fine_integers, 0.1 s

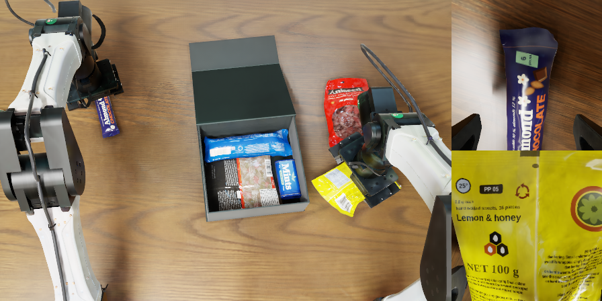R 287 -239 30, 0 0 -100, -86 -51 0, 89. L 461 291 34, 3 0 -100, 35 -94 1, 66. Camera 32 27 901, 34 0 -94, 0 -100 0
28728,-23865,2972,27276,-15528,-37,8937,46146,29083,3359,30884,5597,525,6598

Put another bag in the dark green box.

28239,-23946,2267,27244,-15509,-211,8982,45263,28900,1709,30922,5334,-136,6530
